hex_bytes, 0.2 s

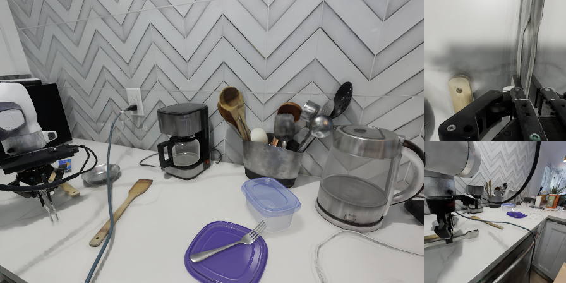R -516 377 525, 0 100 -2, -68 -1 -73, 14. Camera 405, -1 36 93, 100 3 0

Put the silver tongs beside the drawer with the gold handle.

8037F97F68097FF80061A
